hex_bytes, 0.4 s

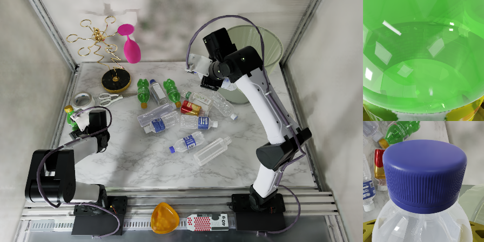R 94 609 543, -17 80 58, 27 -53 81, 57. L -439 859 459, -74 50 45, 61 19 77, 56. Camera 951, 0 87 50, 100 1 0

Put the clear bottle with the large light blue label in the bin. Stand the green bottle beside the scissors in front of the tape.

76DA607936CA87C8E1D127EF78F84E9139D7697D62
